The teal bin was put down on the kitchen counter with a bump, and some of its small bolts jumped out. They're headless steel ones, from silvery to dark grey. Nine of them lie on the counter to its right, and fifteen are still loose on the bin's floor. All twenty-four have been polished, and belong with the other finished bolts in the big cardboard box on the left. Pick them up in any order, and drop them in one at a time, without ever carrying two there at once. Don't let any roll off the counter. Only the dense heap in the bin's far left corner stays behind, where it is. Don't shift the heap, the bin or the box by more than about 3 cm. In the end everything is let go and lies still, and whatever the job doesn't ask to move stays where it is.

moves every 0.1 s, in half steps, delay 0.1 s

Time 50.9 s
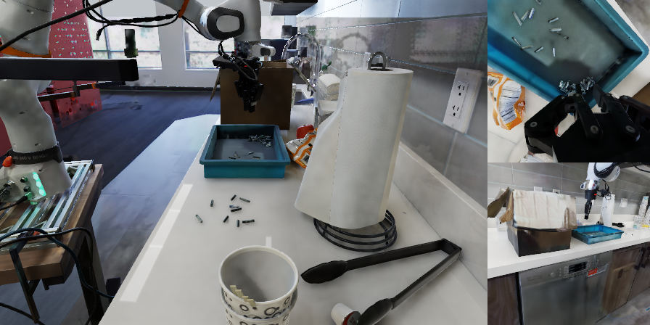C523 R507557507503600503441500581026e396455470

R509574439500494502500
R509576439500494500500
R509580441500494500500
R510578443498494500500
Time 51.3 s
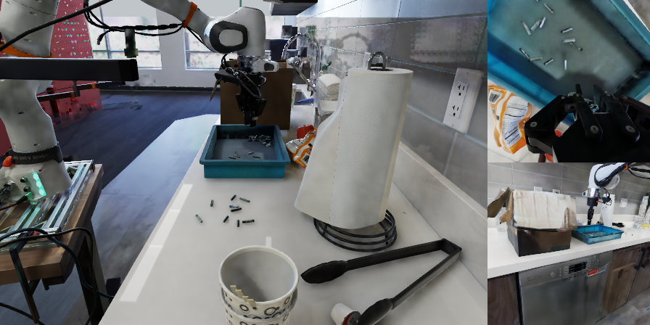C523 R507567498500600501440499580026e399458468

R507558462
R509552472
R508548480
R507546482
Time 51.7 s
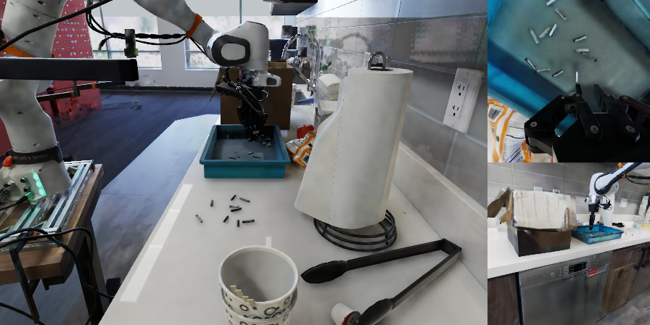C523 R508576492497600500439499579026e403461467

R507546482501496496500
R505538485
R506532489
R505528493
